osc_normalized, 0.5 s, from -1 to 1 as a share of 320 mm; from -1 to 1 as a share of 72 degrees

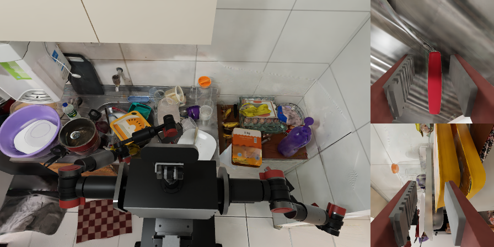R 212 -526 87, 85 52 -1, -1 1 -100, 24. L 356 46 124, 0 0 -100, 57 -82 0, 31. Camera -166 -41 1321, 48 0 -88, 2 -100 1

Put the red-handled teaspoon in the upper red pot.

[0.000, 0.000, 0.000, 0.000, 0.000, 0.000, 0.34, -0.003, -0.005, 0.008, 0.007, -0.001, 0.007, 0.60]
